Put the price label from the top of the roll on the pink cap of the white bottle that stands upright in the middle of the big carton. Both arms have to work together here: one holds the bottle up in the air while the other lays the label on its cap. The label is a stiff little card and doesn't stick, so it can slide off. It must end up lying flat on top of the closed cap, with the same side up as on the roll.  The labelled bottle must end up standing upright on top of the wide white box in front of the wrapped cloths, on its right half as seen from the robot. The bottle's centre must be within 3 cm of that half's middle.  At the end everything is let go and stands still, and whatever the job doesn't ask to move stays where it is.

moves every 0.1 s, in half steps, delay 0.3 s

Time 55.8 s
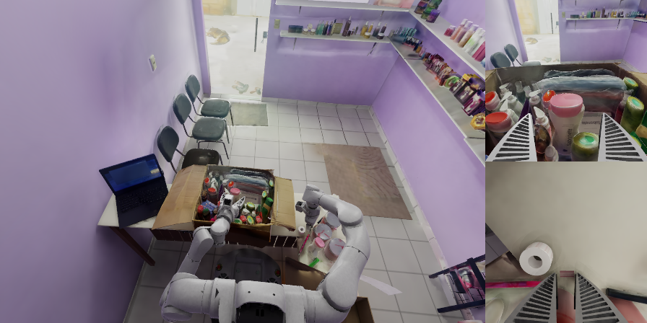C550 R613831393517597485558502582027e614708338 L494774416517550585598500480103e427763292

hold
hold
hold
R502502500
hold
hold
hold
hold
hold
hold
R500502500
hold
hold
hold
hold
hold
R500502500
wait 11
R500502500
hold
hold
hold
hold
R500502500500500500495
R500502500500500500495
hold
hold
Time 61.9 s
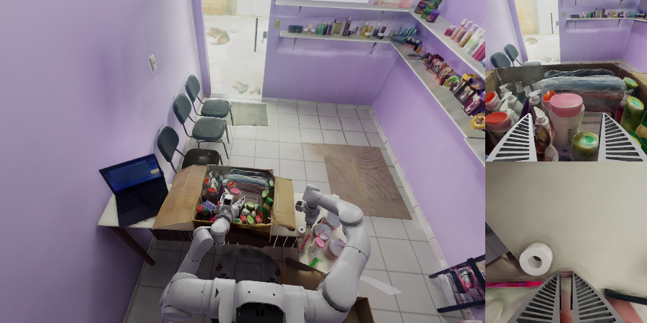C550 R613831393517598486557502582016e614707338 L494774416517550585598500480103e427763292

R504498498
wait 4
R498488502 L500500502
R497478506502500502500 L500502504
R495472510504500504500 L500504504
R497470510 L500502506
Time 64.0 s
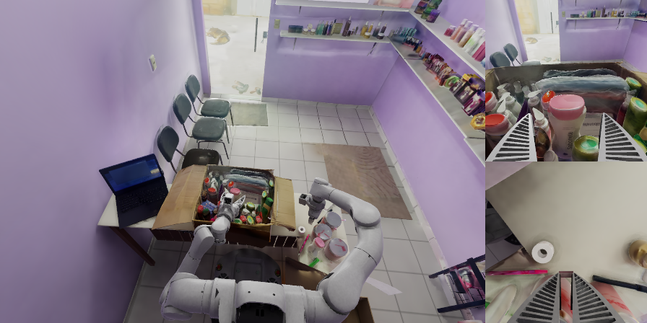C550 R611814396510599490558502582016e622696334 L495775418517550585598500480103e427762294

R498470504502500504500 L500502506
R498470502502500504500 L502502506
R498468504 L503502508e508504501
R498468504504500504500 L501502508
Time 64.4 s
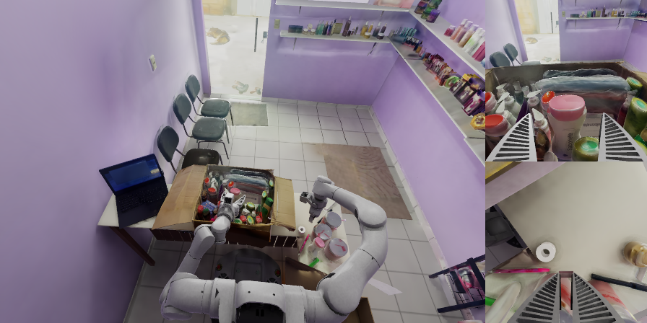C550 R610808396508599492557502582016e624693332 L495776419517550585598500480103e427762294

R500474504 L502504504
R502474502504500502500e509476489 L500504504
R500470500502498502500e509474489 L500504506
R495464508504498504500 L502502506
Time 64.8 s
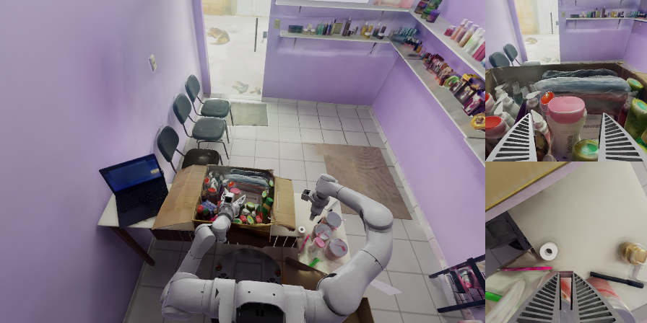C550 R610803396505600494557502582016e626689330 L495776420518550585598499480103e428762295

R497468506504498504500 L502502506
R498468504504500504500 L500502506
R500468504504500504500 L500502506
R500474502 L500502506
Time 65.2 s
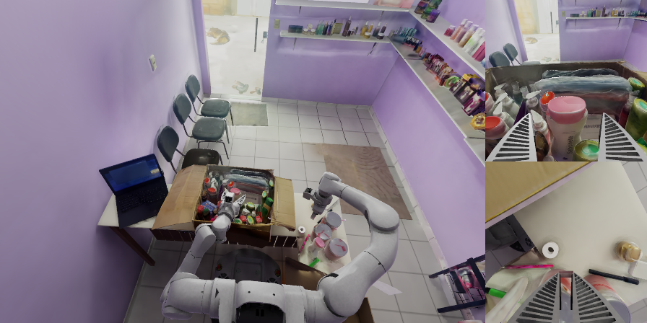C550 R610797396503600495557502582016e628686328 L495777421517550585598500480103e428762295

R500474502502498502500 L502502506
R500472502504498504500 L502502506
R498468504504496504500 L500502506
R498468504504496504500 L501502508
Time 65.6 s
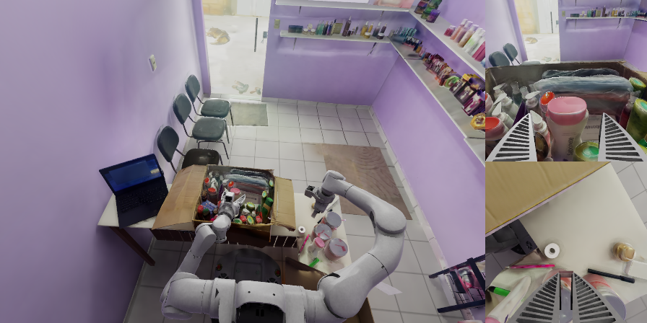C550 R609792396501600497558502582016e630683325 L495777422517550585598500480103e428762296

R497468506504498504500 L501502508
R498472504504498504500 L502502506
R498474504 L502502504
R498484504 L500500504
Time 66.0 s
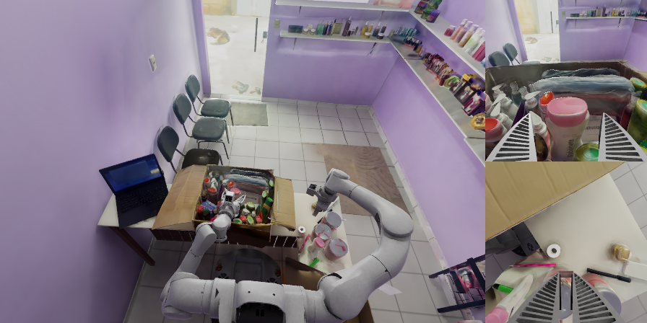C550 R609786396498600498556502583016e632680322 L495778423517550585598499480103e428762297

R498486504502496502500 L500500504
R498484502502496504500 L500500504
R498480504 L500500504
R500482504504498502500 L500502504
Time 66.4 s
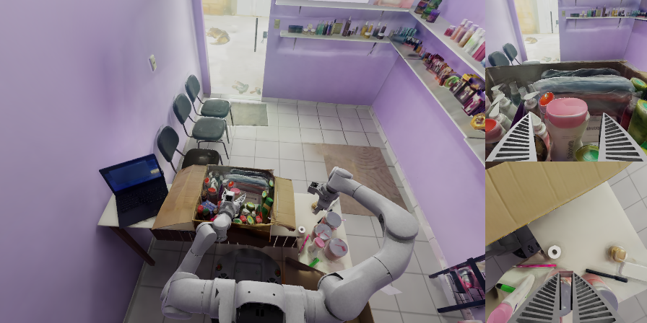C550 R608782396496600500556502583016e633679321 L496778424517550585598499480103e428762297

R498484504 L500502504
R498486504 L500502504
R500488504502498502500
R500490504 L502500502
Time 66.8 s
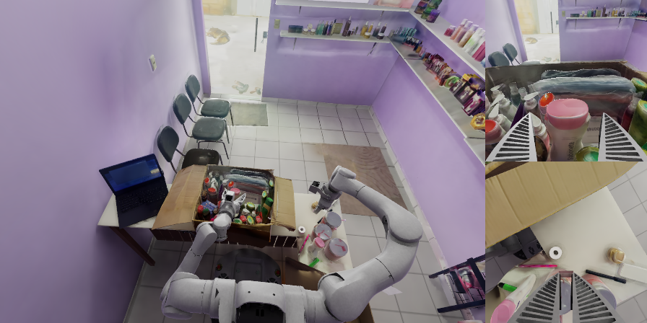C550 R608778396494600501555502584016e634678319 L496779424517550585598499480103e428762297

R498490504 L502500502
R498490502502496502500 L500502504
R500492502
R500492504
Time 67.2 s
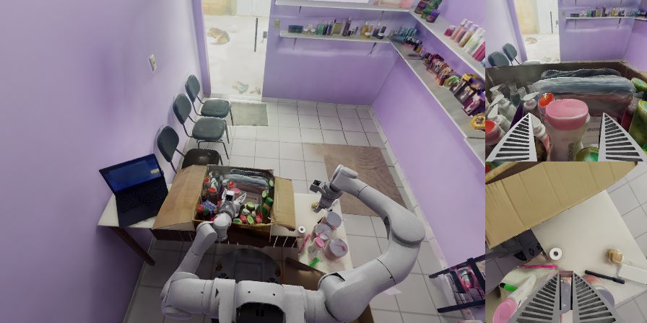C550 R608776396493600502555502584016e634677318 L496779424518550585598500480103e428762298

R500492504
R500494504
R500494504
R500494504 L500500502
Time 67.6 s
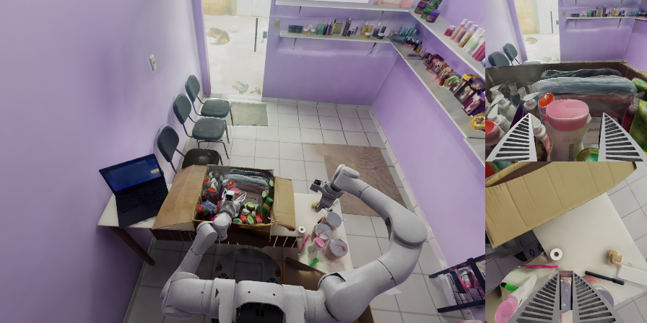C550 R608775396492600502554502584016e635677317 L496779425517550585598499480103e428762298

R500494504502498500500
R500494504
R500494502 L500502502
R500494502
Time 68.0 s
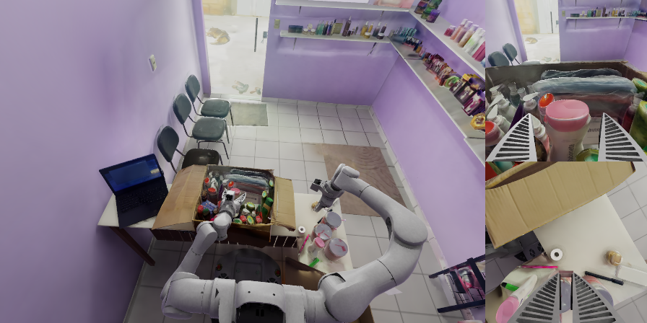C550 R607773396492600502553502584016e635676317 L496779425517550585598500480103e428762298

R500494502502498502500
R500494502
R500496502
R500498504
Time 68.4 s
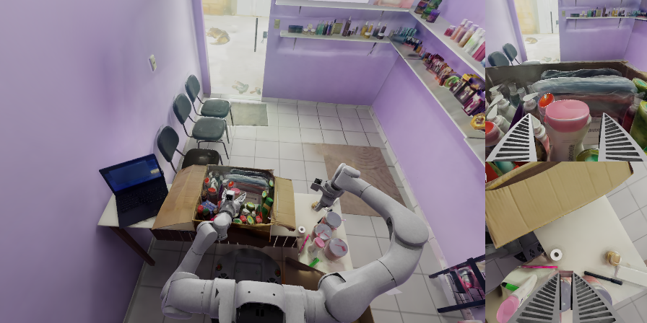C550 R607772396491600503553502585016e635676316 L496779425517550585598500480103e428762298

hold
hold
hold
hold
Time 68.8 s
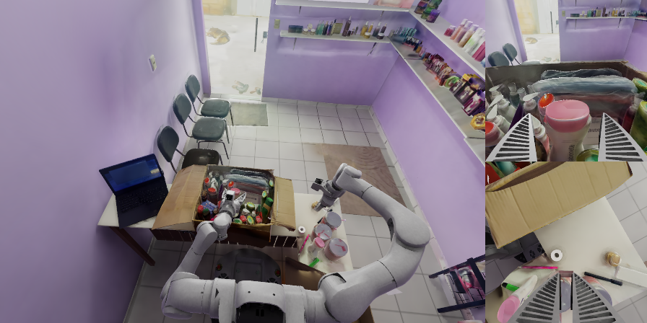C550 R607772396491600503553502585016e635676316 L496779425517550585598499480103e428762298

hold
L500500500500498500495
L500500500500498500495
L500500500500500500492
L498500500500500500492
L498500500500500500492
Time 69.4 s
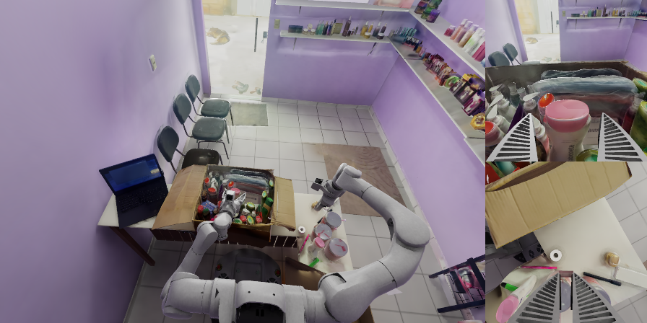C550 R607772396491600504553502585016e635676316 L496779425517550585598500480099e428762298

L500500500500498500492
L500500500500498500492
L502500500500500500492
L500500500500500500492
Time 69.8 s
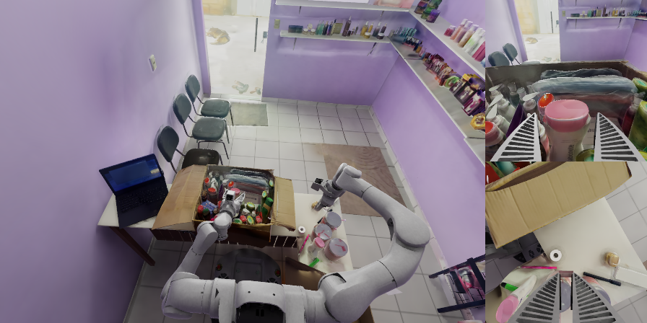C550 R607772396491600504553502585016e635676316 L496779425517550585598500481086e428762298

L500500500500500500492
L500500500500500500492
L500500500500500500492
L500500500500500500492
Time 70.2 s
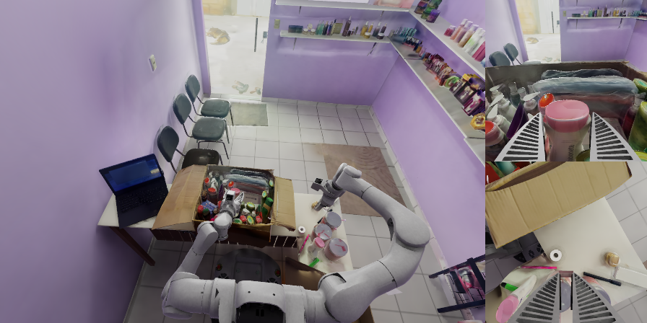C550 R607772396491600504553502585016e635676316 L496779425517550585598500481073e428762298

L500500500500500500492
L500500500500500500506
hold
hold
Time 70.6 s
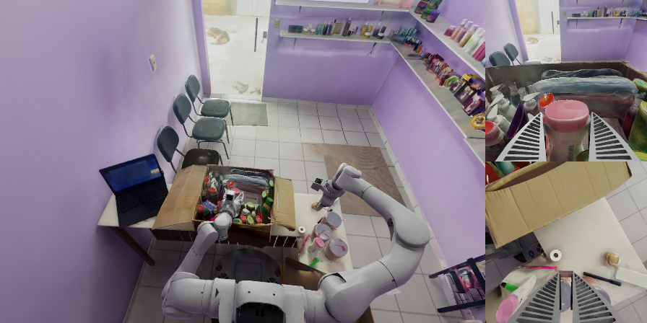C550 R607772396491600504553502585016e635676316 L496779425517550585598500481070e428762298

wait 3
L500486500
L500472500
L520464502502502500500
L542468503502504500500
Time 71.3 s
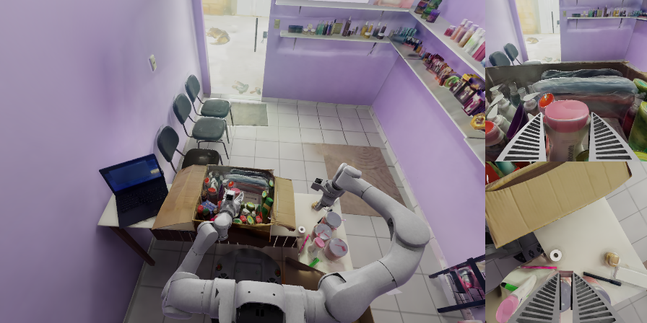C550 R607772396491600504553502585016e635676316 L496779425517550585598500481070e429762299

L564478503500506500500
L567486505500506500500
L561488505500506498500
L529492506
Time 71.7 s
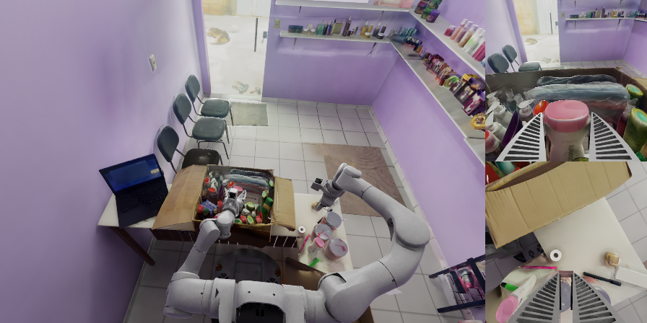C550 R607772396491600504553502585016e635676316 L501774426518550585598500480070e433763302

L531480506502502500500
L548468504502504502500
L536462503
L514462501e549506512
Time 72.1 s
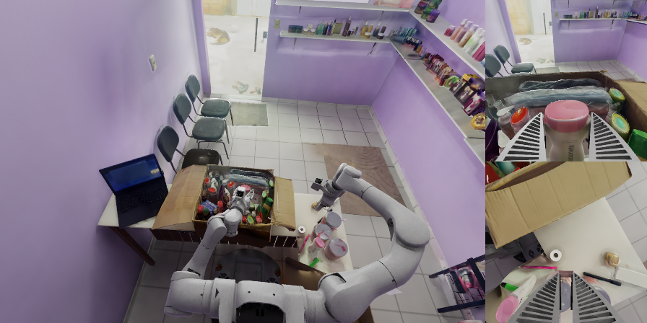C550 R607772396491600504553502585016e635676316 L511772426521550584597499476070e440764308

L500476502e534506501
L506488498
L502494500
L498496500
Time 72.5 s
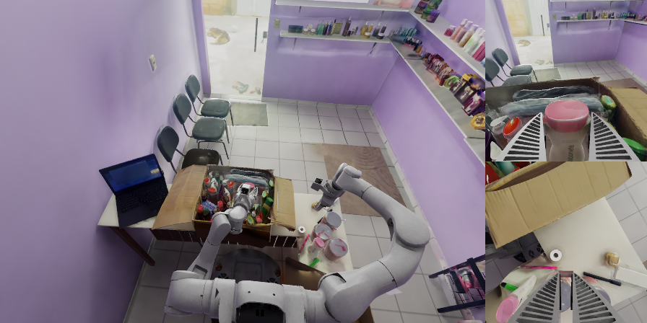C550 R607772396491600504553502585016e635676316 L516767427521550584597500475070e447764311

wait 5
R500498502e498498504
R499492514500502498500e489492515
R498482528498504494500e477482534
R491472541497506490500e462474551
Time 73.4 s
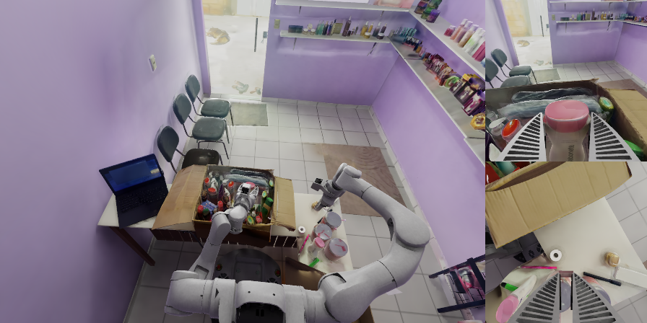C550 R608772396491600504553502585016e635675316 L517765427522550584597500475070e449764311

R480466554497508490500e447470563
R463460563499508490500e432470572
R442454571499508490500e416472577
R416454571499508492500e400476578
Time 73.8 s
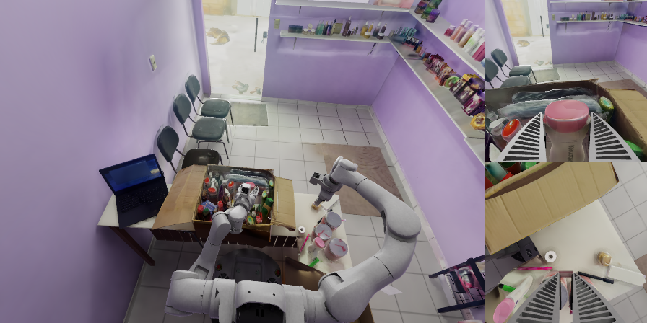C550 R607767403495600503555500583016e629672324 L516765427522550584597500475070e449764311

R389456569502506494500e388482573
R365458563504504498500e377488566
R342464551e370496555
R324470536502500502500e365506545
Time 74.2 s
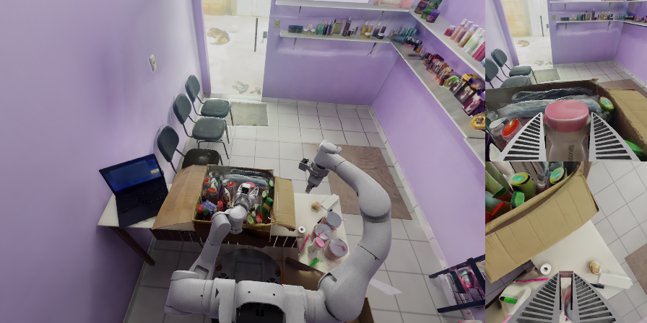C550 R593758418501600503561497580016e611667338 L516765427522550584597500475070e449764311

R313480519502498506500e370512531
R317488501503498508500e379516518
R326492488501498510500e390518507
R348496478499498510500e402520500
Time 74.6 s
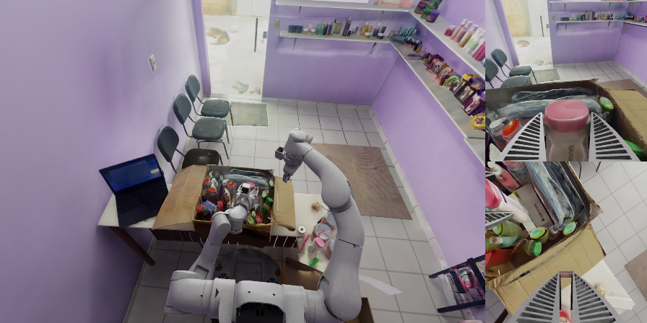C550 R562750427500600505562496578016e586666349 L516765427522550584597500475070e449764311

R372498476499498508500e419520497
R402502474498498506500e439516495
R442502483e465508495
R479502494e488504499
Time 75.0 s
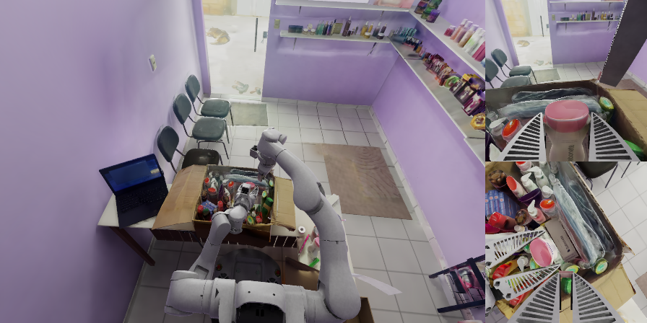C550 R529748426492600506561500579016e565670351 L516765427522550584597500475070e449764311

R494500498
hold
hold
hold
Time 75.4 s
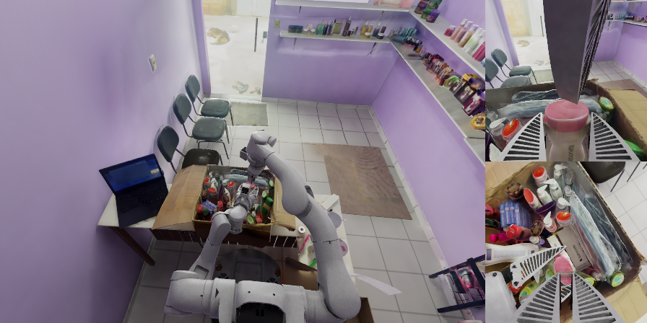C550 R518748423491599505560501580016e557672350 L516765427522550584597500475070e449764311

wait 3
R500510498
R502522496
R503528494
R506524496
R504518496
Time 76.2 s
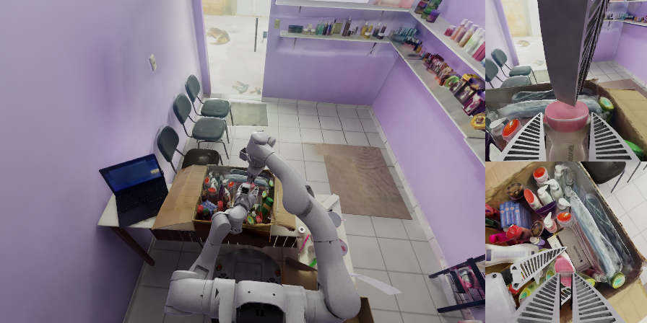C550 R518750423490599506560501580016e558672350 L516765427522550584597500475070e449764311

R500512498e508492499
R500508498e506490498
R498496506
hold
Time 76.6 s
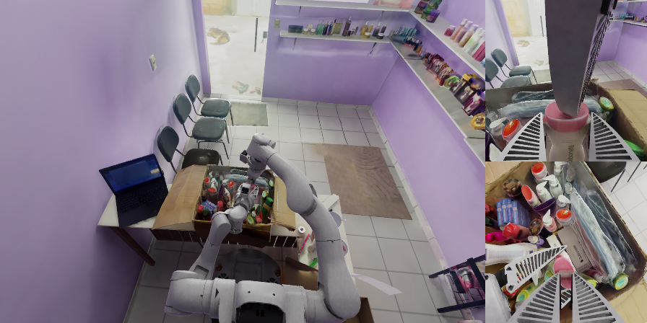C550 R518754422490599505560502580016e560672350 L517766427522550584597500475070e449764311

R500498500500500502504
hold
hold
hold
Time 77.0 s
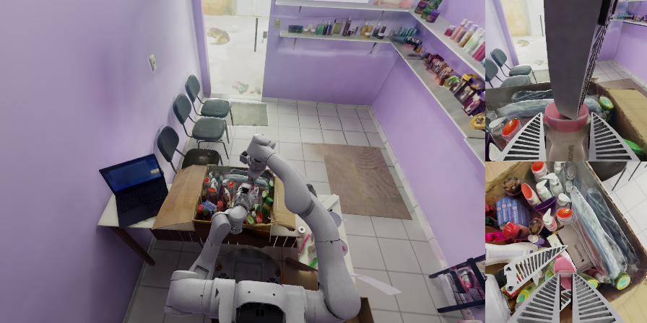C550 R518755422490599505560502580017e560671350 L517766427522550584597500475070e449764311

hold
hold
R500500500500498500505
R500500500500500500505
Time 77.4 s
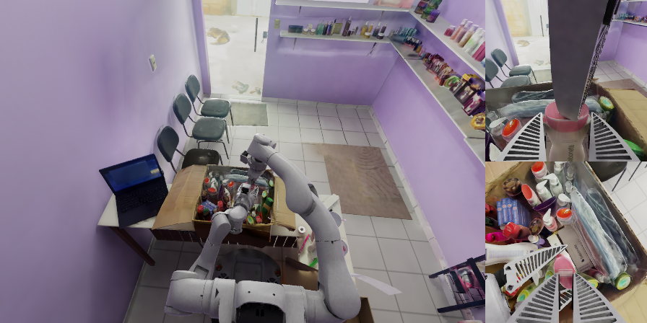C550 R519754422490599505561502580019e561671350 L516766427522550584597500475070e449764311

hold
hold
hold
hold
R504490498
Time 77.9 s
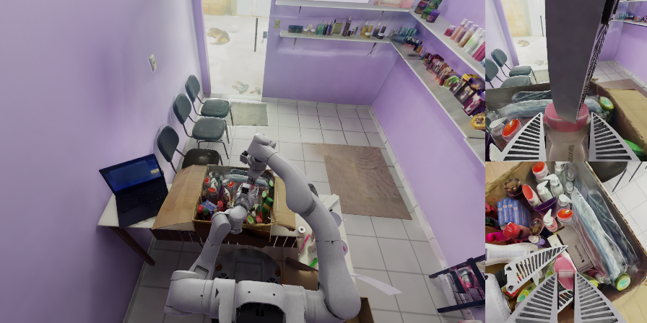C550 R518754422490599505560502580023e561670350 L516766427522550584597500475070e449764311

R508478497
R510472495
R514472497
R518476497
R522478496
R522478494
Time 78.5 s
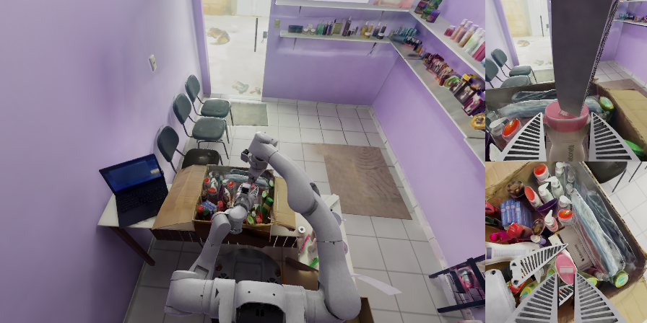C550 R519750421489599505560503580023e562668350 L516766427522550584597500475070e449764311

R519476492e519460488
R519476492e517458487
R518470499
R518474495
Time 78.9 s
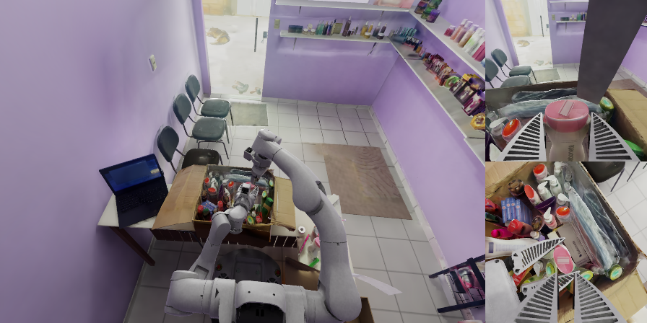C550 R523746420489599505561503579023e566663349 L516766427522550584597500475070e449764311

R520476494
R514484497
R514484495
R515482493e509468485
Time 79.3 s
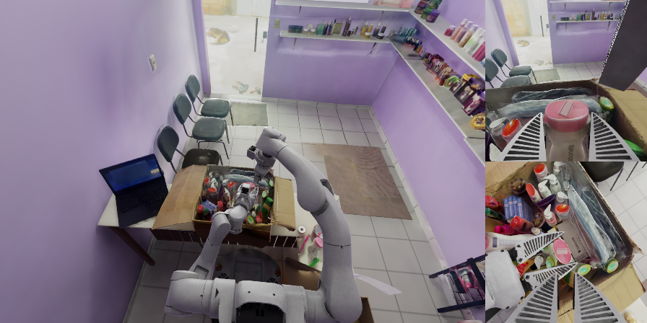C550 R527741418490599505561502579023e569656346 L516766427522550584597500475070e449764311

R517478493e508464481
R514472495
R515476493
R519478492
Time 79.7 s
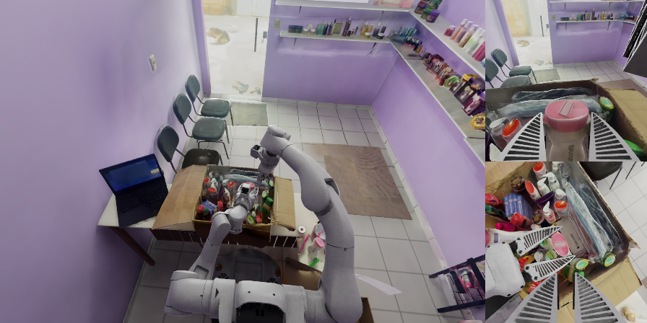C550 R530738417490599505561503579023e572652345 L516766427522550584597500475070e449764311

R522478494
R522476494
R514484497e501476484
R508494501e495482488
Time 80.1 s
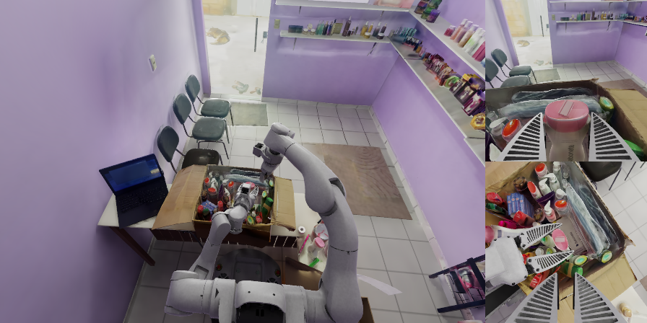C550 R533733415489599505561502579023e574647342 L516766427522550584597500475070e449764311

R496496500
hold
hold
hold
